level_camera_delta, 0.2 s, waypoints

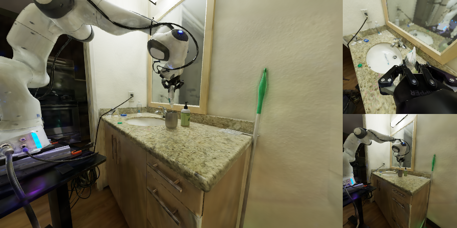R -1 -50 744, -8 58 81, 99 -2 11, 35. Camera 202, 0 14 99, 100 -3 0

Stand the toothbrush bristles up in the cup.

R505506496500499504465
